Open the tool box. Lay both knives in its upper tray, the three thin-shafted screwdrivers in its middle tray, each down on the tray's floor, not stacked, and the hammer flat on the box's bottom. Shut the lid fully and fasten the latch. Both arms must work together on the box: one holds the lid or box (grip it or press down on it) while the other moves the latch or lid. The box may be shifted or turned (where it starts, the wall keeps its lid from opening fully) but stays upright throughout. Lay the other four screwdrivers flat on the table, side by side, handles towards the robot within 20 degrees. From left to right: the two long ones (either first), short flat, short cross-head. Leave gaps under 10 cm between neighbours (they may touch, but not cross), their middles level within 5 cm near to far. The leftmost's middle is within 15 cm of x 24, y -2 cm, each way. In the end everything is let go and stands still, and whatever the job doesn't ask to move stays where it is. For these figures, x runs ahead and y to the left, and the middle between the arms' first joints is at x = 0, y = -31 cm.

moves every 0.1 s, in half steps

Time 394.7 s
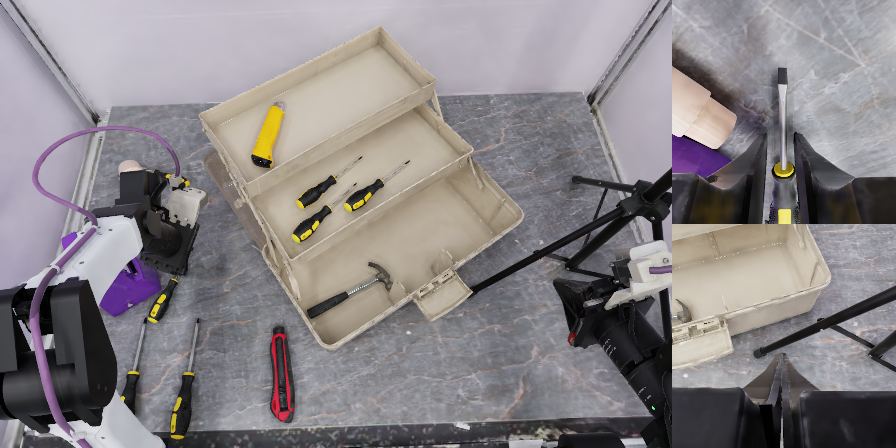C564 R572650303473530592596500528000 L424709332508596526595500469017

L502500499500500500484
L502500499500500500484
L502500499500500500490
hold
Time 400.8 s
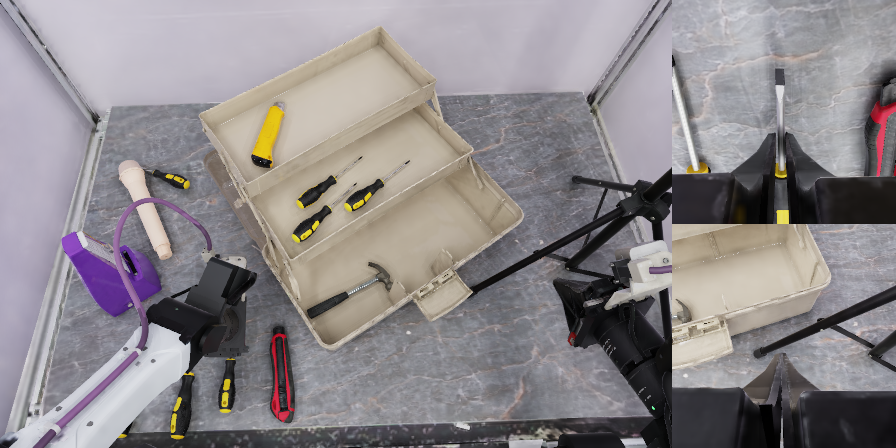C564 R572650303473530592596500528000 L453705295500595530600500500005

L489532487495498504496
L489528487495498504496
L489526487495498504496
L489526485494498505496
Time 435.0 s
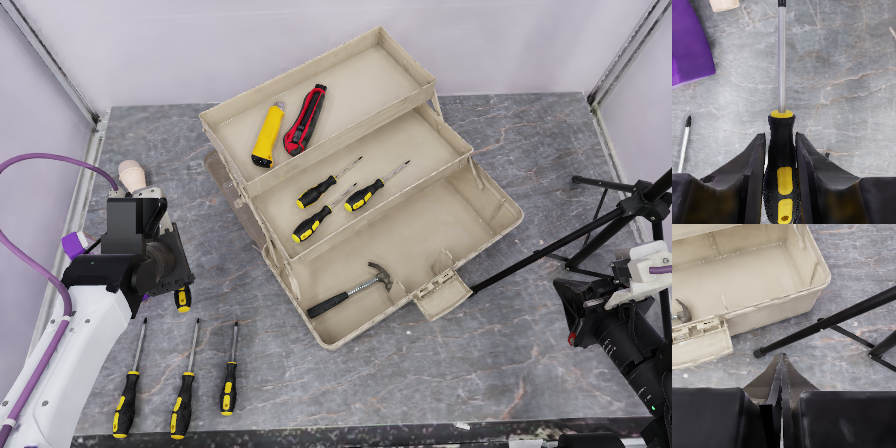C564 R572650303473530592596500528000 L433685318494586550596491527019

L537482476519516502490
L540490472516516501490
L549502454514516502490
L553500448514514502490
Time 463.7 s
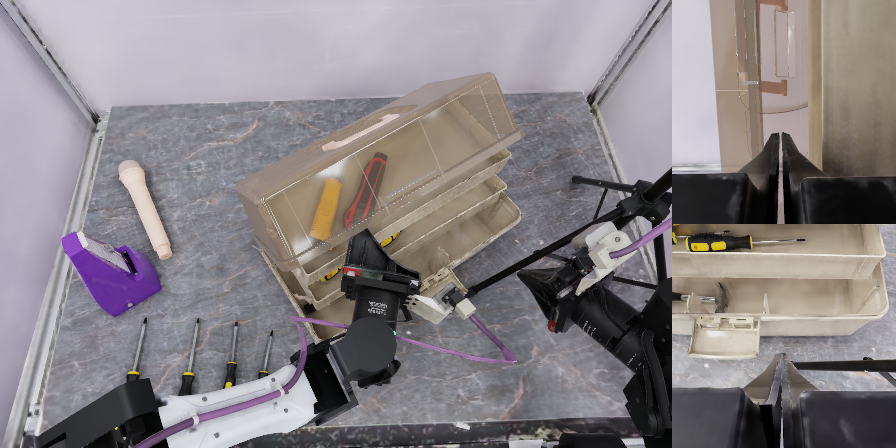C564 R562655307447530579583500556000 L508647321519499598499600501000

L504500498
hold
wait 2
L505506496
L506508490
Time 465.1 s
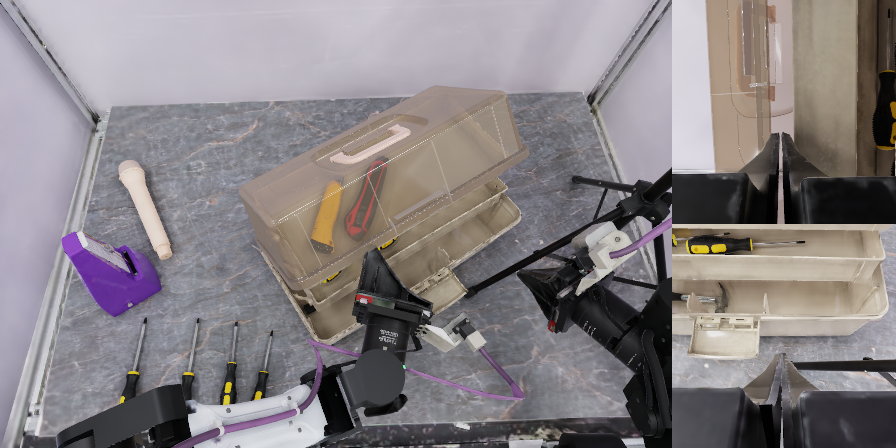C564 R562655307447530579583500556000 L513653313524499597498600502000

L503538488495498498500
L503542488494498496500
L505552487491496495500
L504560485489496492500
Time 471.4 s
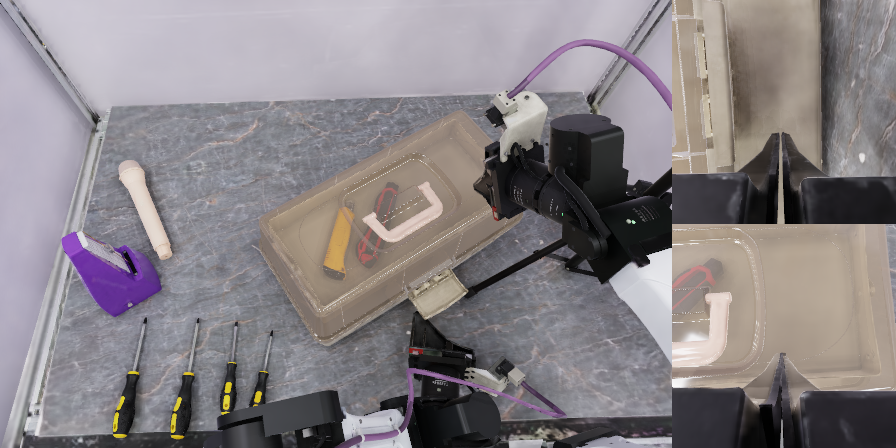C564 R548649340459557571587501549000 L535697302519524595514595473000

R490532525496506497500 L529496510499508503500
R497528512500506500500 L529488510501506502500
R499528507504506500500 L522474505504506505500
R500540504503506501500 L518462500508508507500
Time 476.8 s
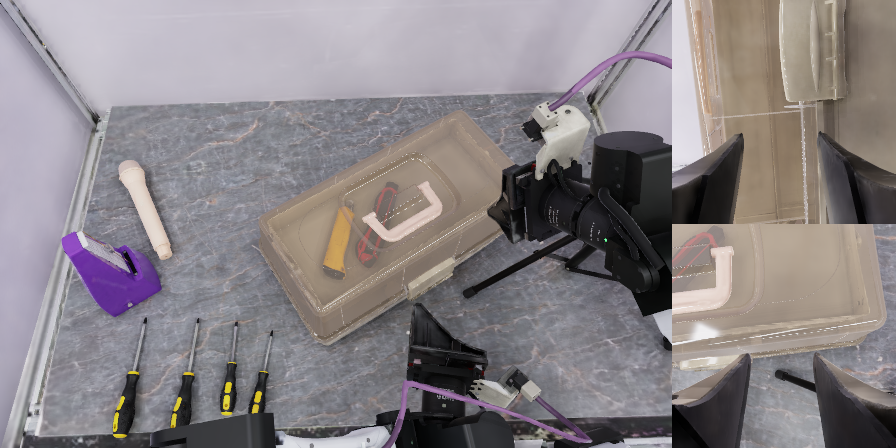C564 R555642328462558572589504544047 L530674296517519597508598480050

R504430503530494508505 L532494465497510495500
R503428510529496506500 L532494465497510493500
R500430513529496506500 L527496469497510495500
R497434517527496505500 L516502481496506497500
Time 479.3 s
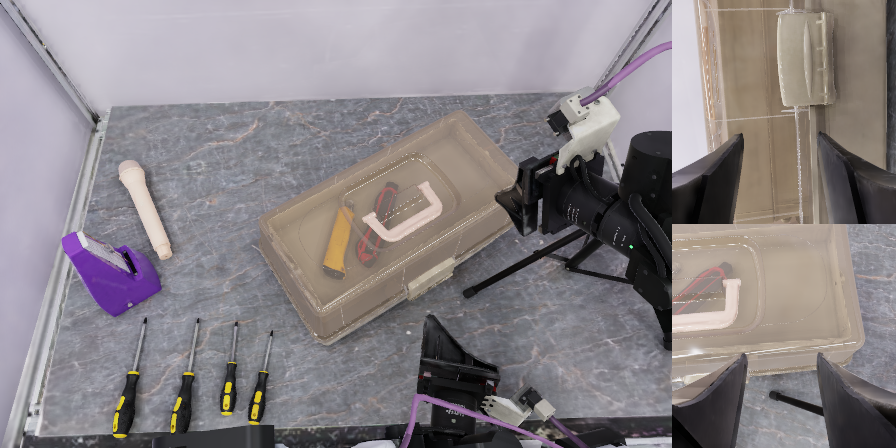C564 R556632329458546578588500547049 L534673291522520595510597477050

R499506498
R500504500
hold
hold
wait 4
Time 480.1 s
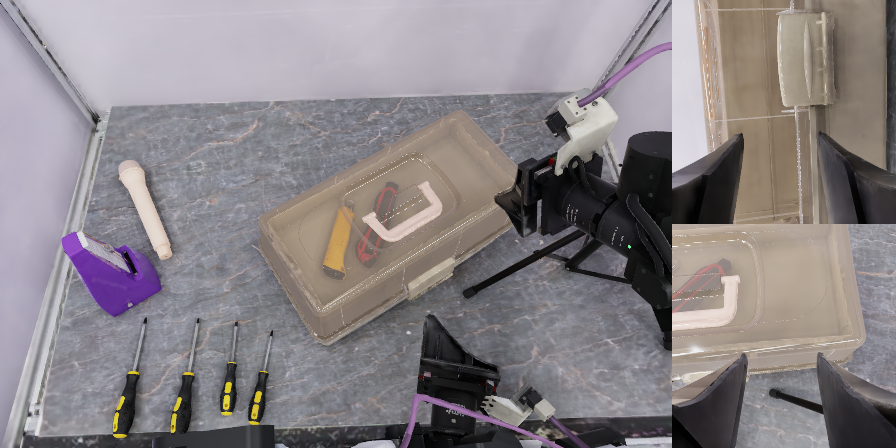C564 R556633329459547578588500547049 L534673291522520595510597477050

hold
hold
hold
hold
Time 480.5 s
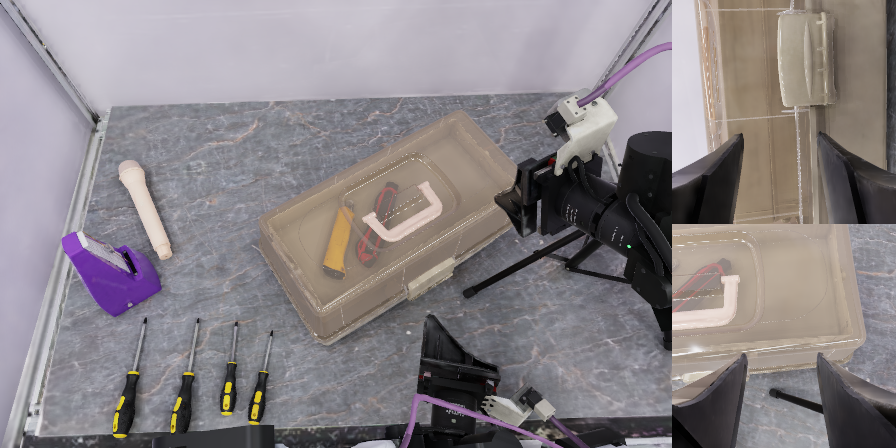C564 R556633329459547578588500547049 L534673291522520595510597477050

hold
hold
hold
hold
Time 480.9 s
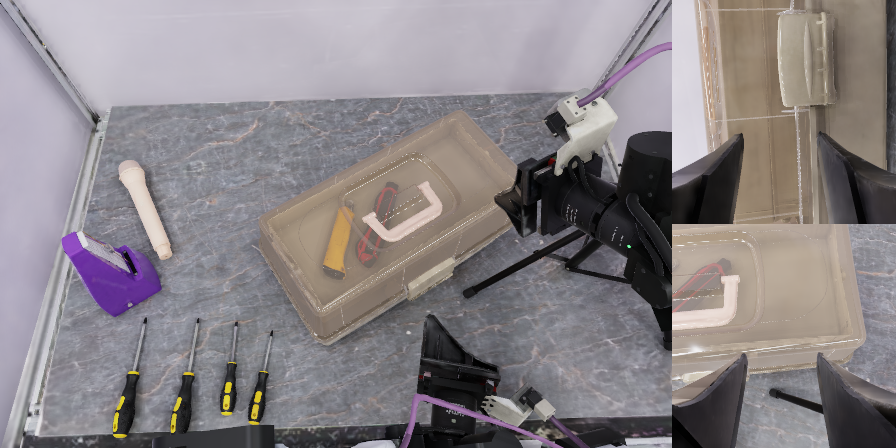C564 R556633329459547578588500547049 L534673291522520595510597477050

done
